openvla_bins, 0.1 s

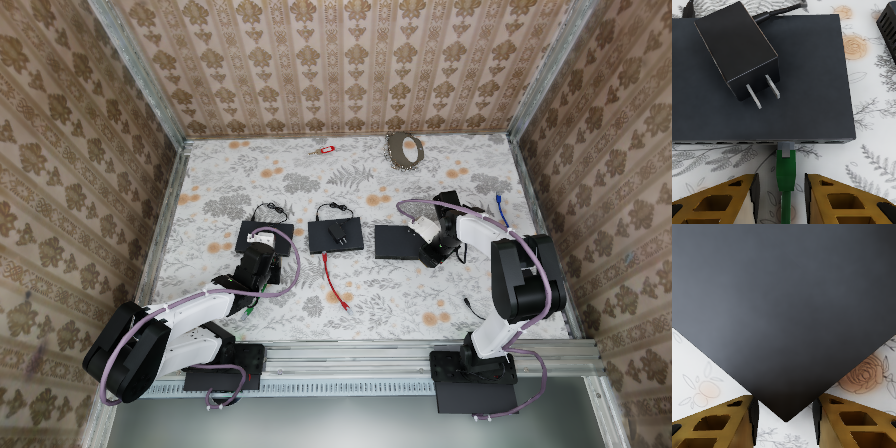R 266 89 1037, -11 40 91, 73 -60 34, 30. L -185 100 1024, 9 -25 96, 100 7 -7, 24. Camera 975, -3 -50 -86

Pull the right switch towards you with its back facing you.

128 127 122 125 127 128 82 128 128 128 128 128 128 68
